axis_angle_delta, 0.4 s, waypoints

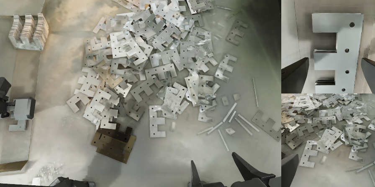R 105 -148 208, 81 16 -56, 18 -98 -2, 86. L 234 395 22, -2 -3 -100, 4 -100 3, 59. Camera 139 6 615, 27 -1 -96, 0 -100 1

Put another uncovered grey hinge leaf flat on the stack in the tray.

right gripper: 8.6
left position: 4.2 -2.9 3.7; rotation: 0.26 -0.04 -0.96 3.6
